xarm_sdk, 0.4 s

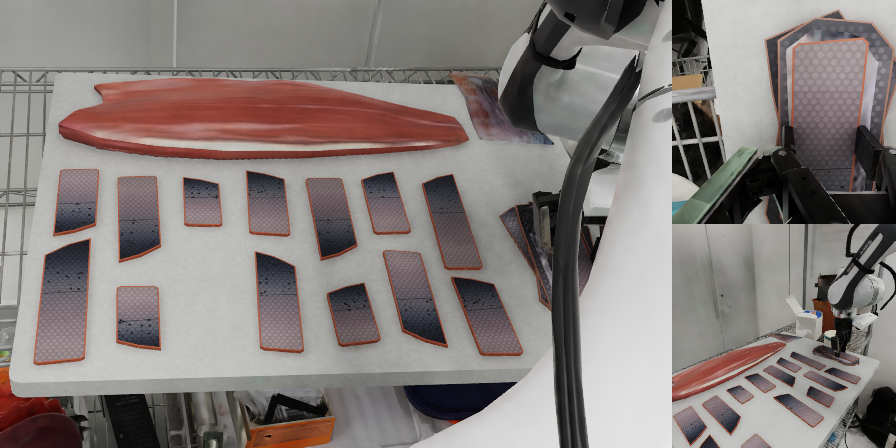R 618 -289 48, -1 -3 -100, 3 100 -3, 48. Camera -126 180 744, 74 -18 -64, -13 -98 13
arm.set_servo_cartesian([617.7, -289.5, 47.6, -178.3, -0.5, 178.0])
arm.set_gripper_position(459)

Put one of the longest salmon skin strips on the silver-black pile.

arm.set_servo_cartesian([616.4, -285.6, 52.6, -179.7, 0.2, 178.4])
arm.set_gripper_position(71)
